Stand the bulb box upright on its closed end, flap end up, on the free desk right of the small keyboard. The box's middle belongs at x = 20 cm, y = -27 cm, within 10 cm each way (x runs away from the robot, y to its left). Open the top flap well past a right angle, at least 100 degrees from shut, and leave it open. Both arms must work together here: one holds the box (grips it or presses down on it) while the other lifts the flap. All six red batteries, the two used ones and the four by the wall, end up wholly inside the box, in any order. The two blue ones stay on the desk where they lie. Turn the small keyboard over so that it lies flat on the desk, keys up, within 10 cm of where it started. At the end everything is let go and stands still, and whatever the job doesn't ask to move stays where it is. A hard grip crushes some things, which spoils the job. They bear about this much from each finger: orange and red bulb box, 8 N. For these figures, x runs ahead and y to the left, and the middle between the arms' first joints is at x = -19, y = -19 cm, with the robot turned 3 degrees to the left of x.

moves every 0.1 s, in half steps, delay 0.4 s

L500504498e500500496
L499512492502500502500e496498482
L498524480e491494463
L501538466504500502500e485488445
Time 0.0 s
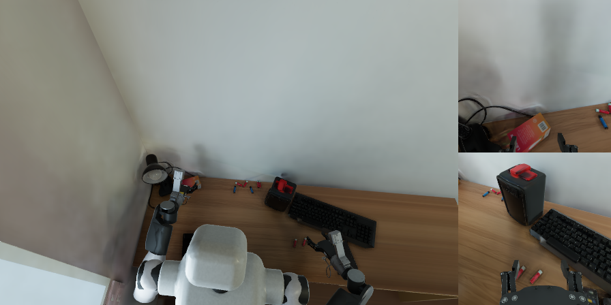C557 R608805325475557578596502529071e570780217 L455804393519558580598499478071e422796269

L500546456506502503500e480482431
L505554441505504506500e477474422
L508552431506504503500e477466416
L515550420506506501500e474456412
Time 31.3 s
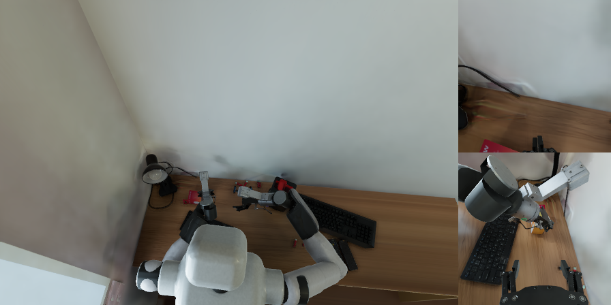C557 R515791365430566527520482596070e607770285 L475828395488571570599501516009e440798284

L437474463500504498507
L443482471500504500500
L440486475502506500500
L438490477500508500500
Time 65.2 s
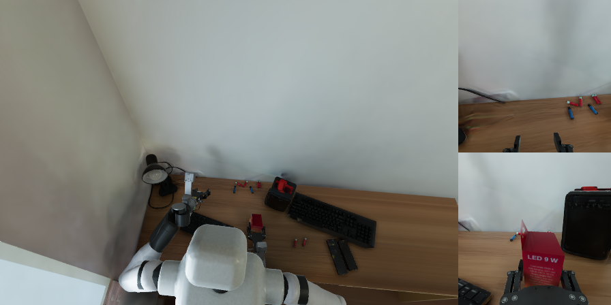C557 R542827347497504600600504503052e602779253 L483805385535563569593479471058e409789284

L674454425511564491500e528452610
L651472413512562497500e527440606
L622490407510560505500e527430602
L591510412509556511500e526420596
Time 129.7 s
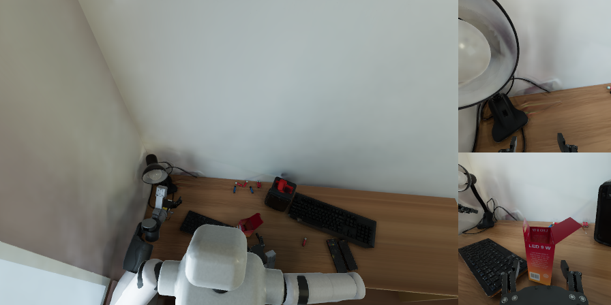C557 R533824331461510591591518537070e615763269 L435813378517557580598500479070e404781246

R495500516
R495500514
R493498515500502500500
R493498515
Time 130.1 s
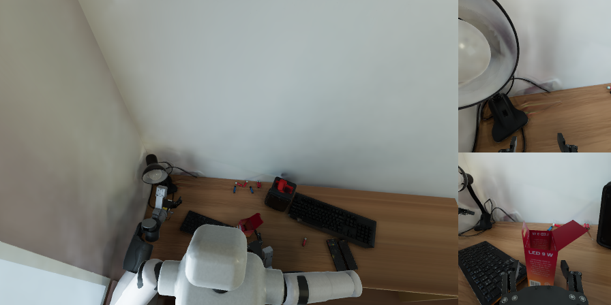C557 R531824335462510592592518536070e614765271 L435813378517557580598500479070e404781246

R495498514
R497498512
R497498512e497504494
R495498510e497506494
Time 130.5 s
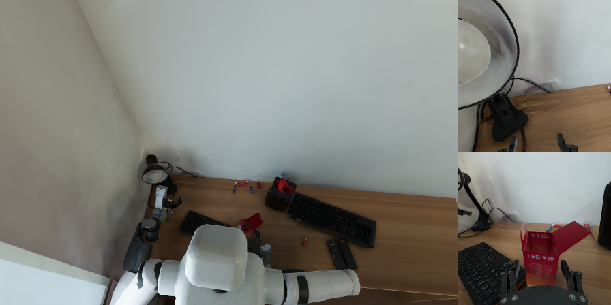C557 R530824337463510592592518535070e613766272 L435813378517557580598500479070e404781246

R499502506
R497502506
R497500508500502502500
R497498510
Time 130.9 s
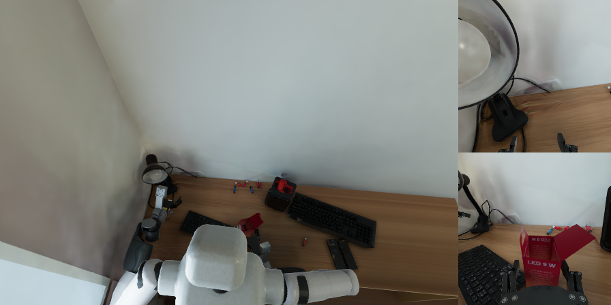C557 R529824340463510592592518535070e613766272 L435813378517557580598500479070e404781246

R497500512
R497500512
R495498512
R497498510
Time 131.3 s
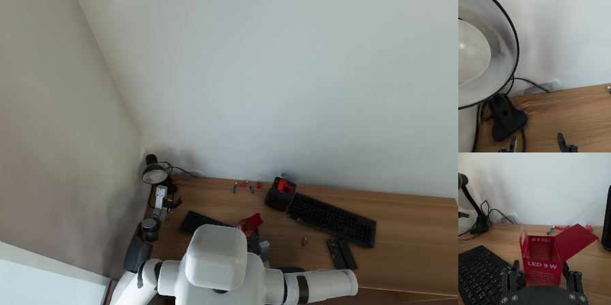C557 R528825340463510593592519534070e612767272 L435813378517557580598500479070e404781246

R499498506502500500495
R500498504502500498495
R500498502500500498495
R500498502500500500495
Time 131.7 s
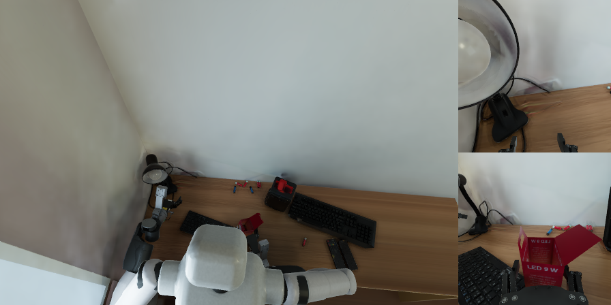C557 R528825342464510593592519534070e612768273 L435813378517557580598500479070e404781246

R502498502500500500495
R502498502500500500495
R500500500500500500495
R500500500500500500495
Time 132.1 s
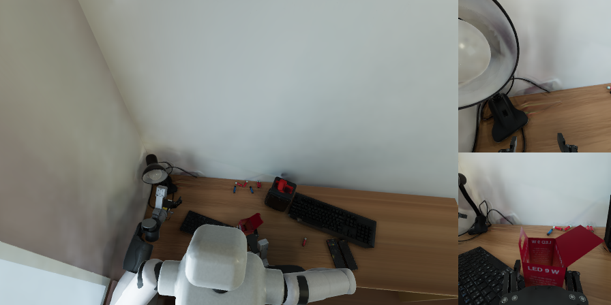C557 R527825343464510593592519534064e612768273 L435813378517557580598500479070e405781246

R500500500500500500495
R500500500500500500495
R500500500500500500495
hold
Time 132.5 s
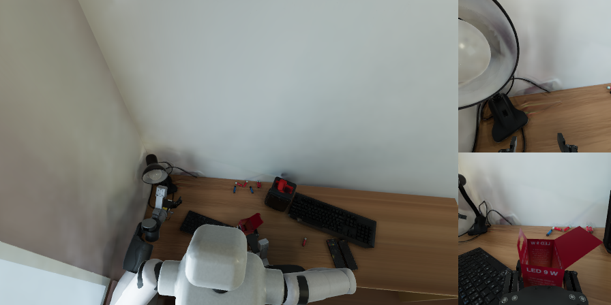C557 R528825343464510593592519534057e612768273 L435813378517557580598500479070e405781246

hold
hold
hold
hold
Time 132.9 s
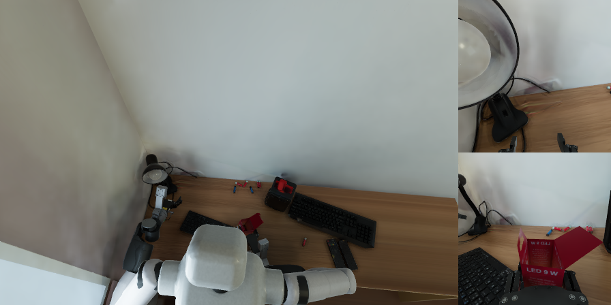C557 R528825343464510593592519534053e612768273 L435813378517557580598500479070e405781246

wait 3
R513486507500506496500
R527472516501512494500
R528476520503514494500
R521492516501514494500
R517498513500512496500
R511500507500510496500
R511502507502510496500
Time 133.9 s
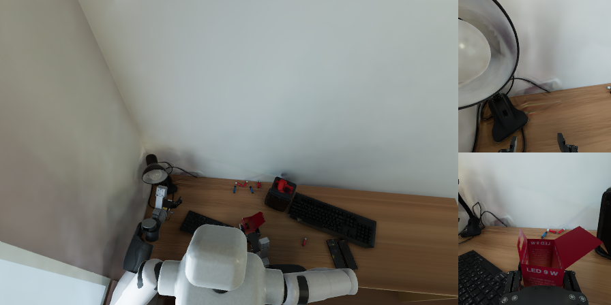C557 R532821345471510595595515528052e613767273 L435813378517557580598500479070e405781246

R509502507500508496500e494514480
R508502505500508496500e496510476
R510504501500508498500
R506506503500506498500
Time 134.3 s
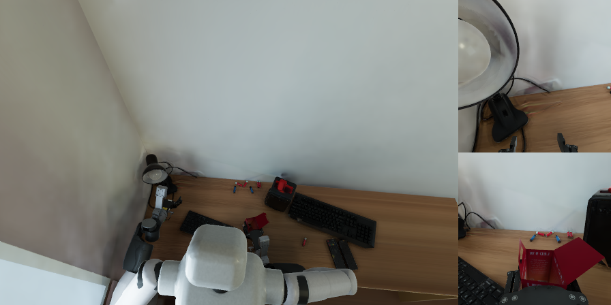C557 R535821348479511597597511520052e612768272 L435813378517557580598500479070e405781246

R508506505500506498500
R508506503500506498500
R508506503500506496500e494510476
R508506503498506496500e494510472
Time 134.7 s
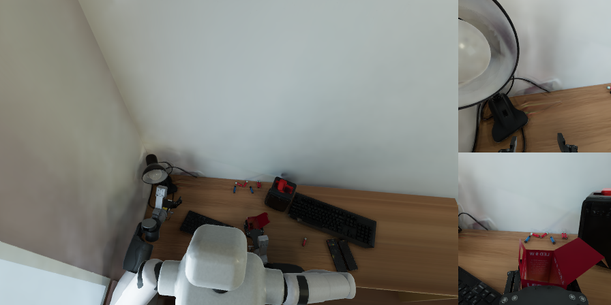C557 R537821349484511598598509515052e611769270 L435813378517557580598500479070e405781246

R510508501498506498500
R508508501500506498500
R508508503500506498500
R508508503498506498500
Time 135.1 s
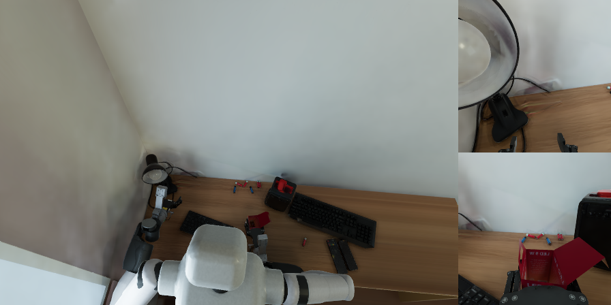C557 R538822350488511599599506512052e610771268 L435813378517557580598500479070e405781246

R510508503498506496500e492510477
R510510501498506496500e491512471
R508510497
R504508496
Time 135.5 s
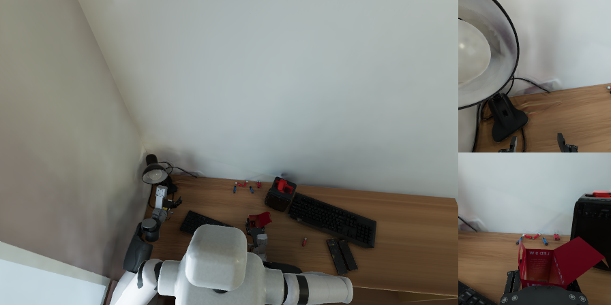C557 R539822351491510599600506508052e609772266 L435813378517557580598500479070e405781246

R504508496
R504508496
R502508498
R502508498
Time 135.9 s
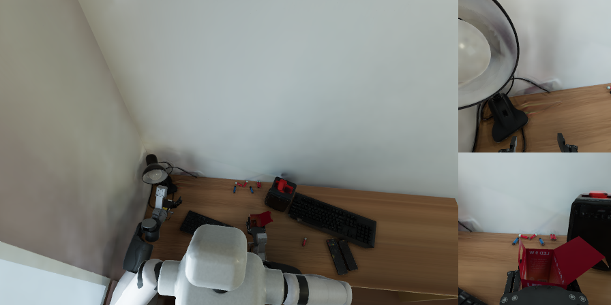C557 R541822352494511599600504506052e608774264 L435813378517557580598500479070e405781246

R504508498
R504506498
R502506498
R504508498
R504512496
R500500500
R500500500500500500500
R500498500
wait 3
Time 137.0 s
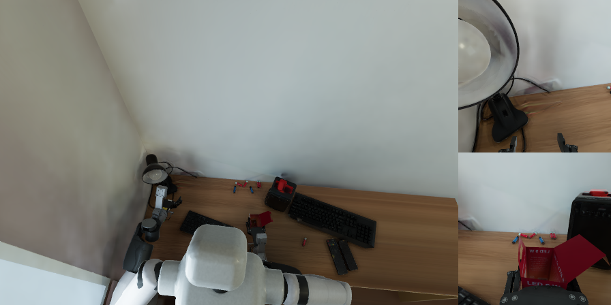C557 R541823352494511599600504506052e608774264 L435813378517557580598500479070e405781246

R500498500500500500515
R500498500500500500515
R500496500500500500510
hold
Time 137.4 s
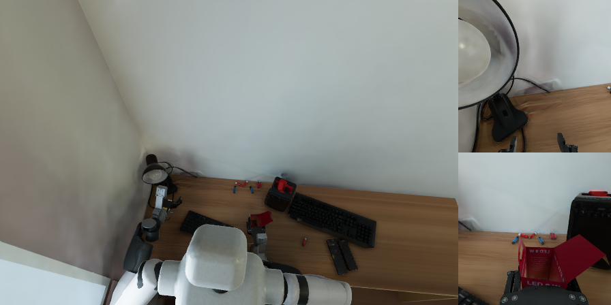C557 R541823352494511599600504506052e608774264 L435813378517557580598500479070e405781246

hold
hold
hold
R501498490
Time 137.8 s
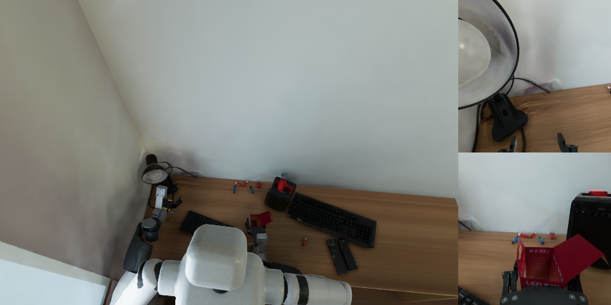C557 R541823352494511599600504506066e608774263 L435813378517557580598500479070e405781246

R500496478
R499496470
R499498468
R501498468e501496464
R502498472e499498460
R504498472
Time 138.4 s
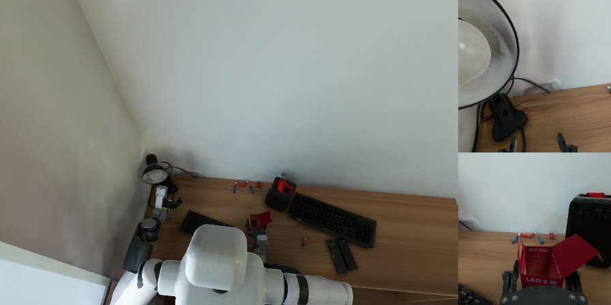C557 R541822349494511599600504505066e609773261 L435813378517557580598500479070e405781246

R502494472
R502494472
R501494470e501492470
R501494470e499492464
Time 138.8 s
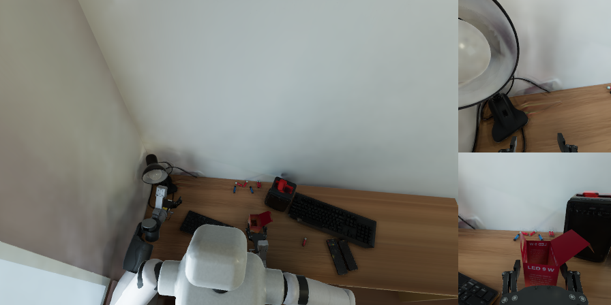C557 R541821343494511599600504506066e609772256 L435813378517557580598500479070e405781246

R503496468
R500498478
R511498489498502500460
R524496494496502500460e508480481
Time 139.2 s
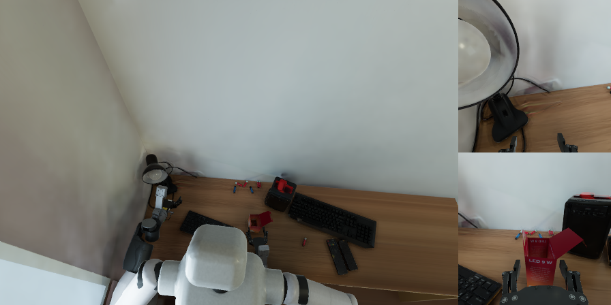C557 R542819337494511599600504506066e610770253 L435813378517557580598500479070e405781246

R530496493494502501469e512474477
R531496491492504501488
R527496492492504501500
R527494492494504501500
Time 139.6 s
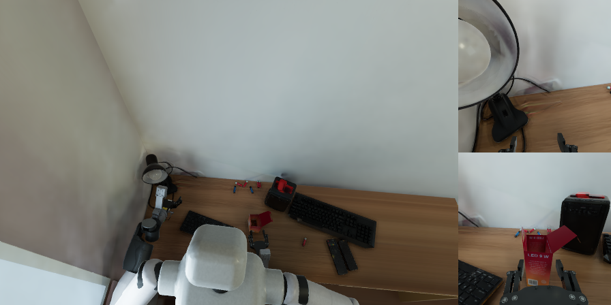C557 R544819334495512599600504505034e611767249 L435813378517557580598500479070e405781246

R530494493494504501500
R526496494
R524496496496502500500e509476487
R528500494492504501500e509474487
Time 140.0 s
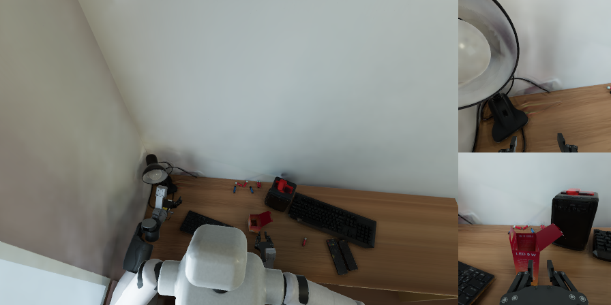C557 R550818332498518598600505502023e614762247 L435813378517557580598500479070e405781246

R529500491492506501500
R528498494492504501500
R528498494492504501500
R528498494494504501500
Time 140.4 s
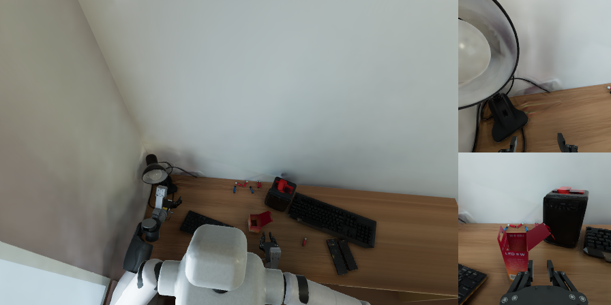C557 R555818331500522598600505499023e617757247 L435813378517557580598500479070e405781246

R528498494494504501500
R526498496494502501500
R526500496494502501500
R526504496492504501500e506476501
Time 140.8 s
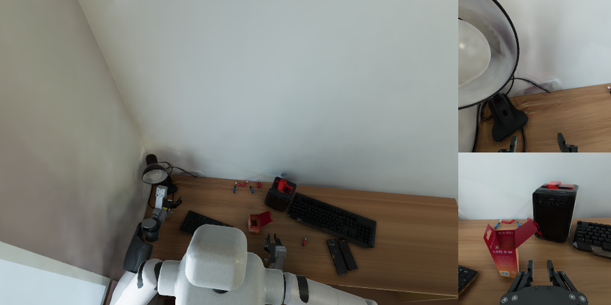C557 R561818330503528596600506495023e619751248 L435813378517557580598500479070e405781246

R526506498492504501500e506476501
R526506494492504501500
R528506496492504501500
R526506496492504501500
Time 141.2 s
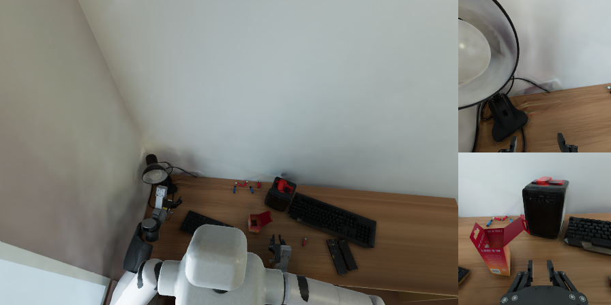C557 R567818329506533594599506492023e621746250 L435813378517557580598500479070e405781246

R526504498492504501500
R520502498494502501500
R520504498494502501500
R524510498492504501500
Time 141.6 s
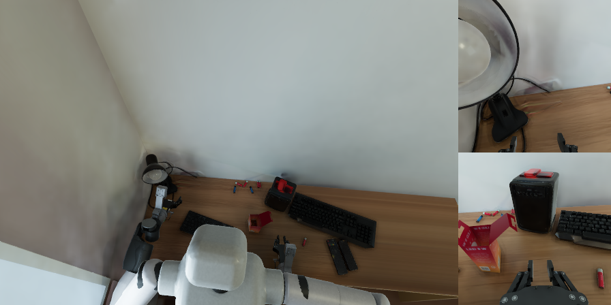C557 R573820327509539592599506488023e623741252 L435813378517557580598500479070e405781246

R524510500492504501500
R524508500492504501500
R524508502492504501500
R524506502494504501500
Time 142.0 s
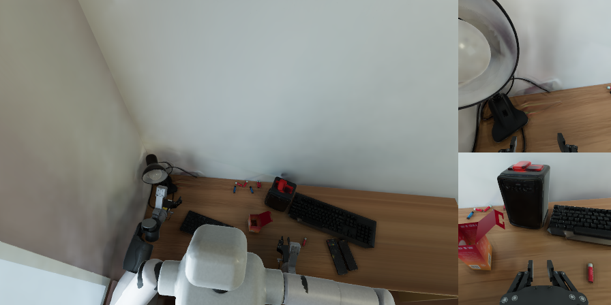C557 R578822326512545589599506484023e624736255 L435813378517557580598500479070e405781246

R524506502494504501500
R514504503
R514502505496502500500
R520508502494504501500
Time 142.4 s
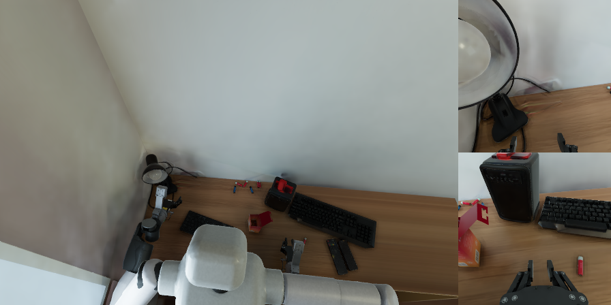C557 R583825325515551585598505480023e624732257 L435813378517557580598500479070e405781246

R524506504494504501500
R526508504492504501500
R526508504492504499500
R524506504494504499500
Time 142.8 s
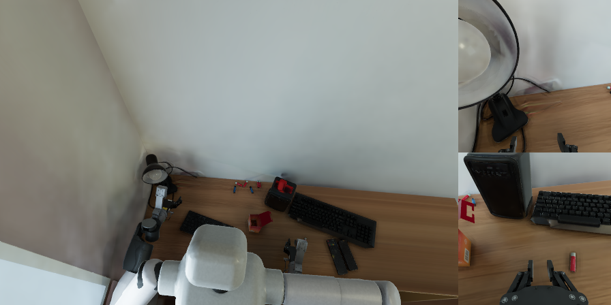C557 R587827325517555582597505477023e625729259 L435813378517557580598500479070e405781246

R522506504494504501500
R516504505
R514502505498500500500
R518506502496502500500
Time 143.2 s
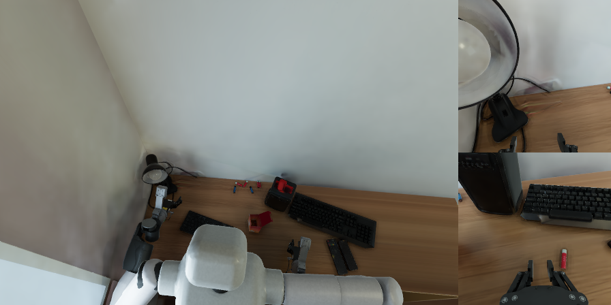C557 R592829324520561577596503473023e625726261 L435813378517557580598500479070e405781246

R518504504496502498500
R514504505496502498500
R512502505496502500500
R512502505
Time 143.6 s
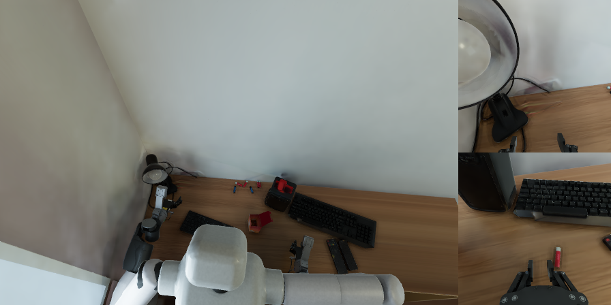C557 R596831323521564574596503471023e625723263 L435813378517557580598500479070e405781246

R512500505498502500500
R512502503
R506500505
R508502505498502500500
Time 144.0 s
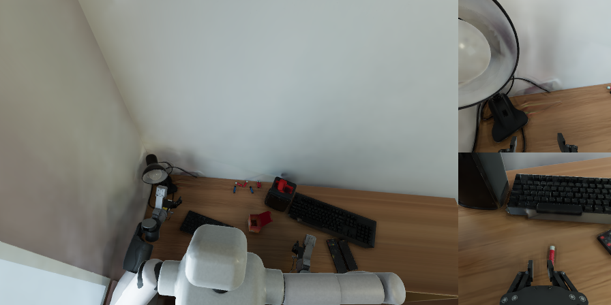C557 R599832323522567571595502469023e625722264 L435813378517557580598500479070e405781246

R508502503
R507500507500500500500
R508502503498500500500
R510500503
